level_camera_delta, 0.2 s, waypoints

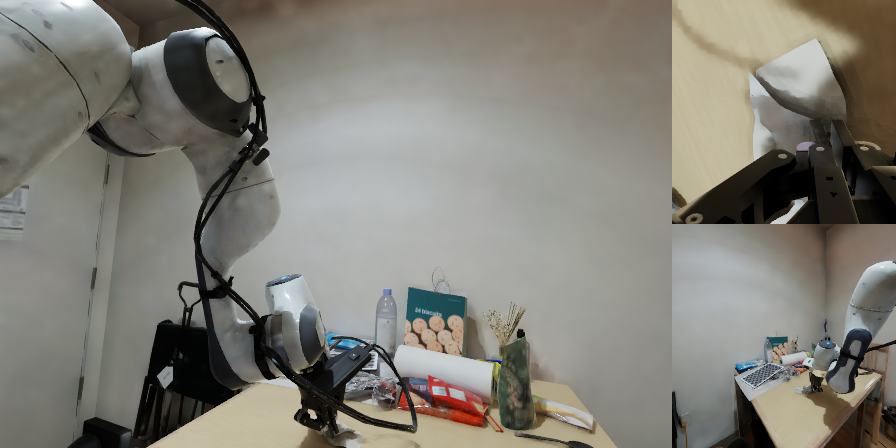R 9 367 715, 30 91 29, -66 42 -63, 9. Camera 396, 0 -9 100, 100 -5 0

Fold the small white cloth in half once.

R497493500499501501492
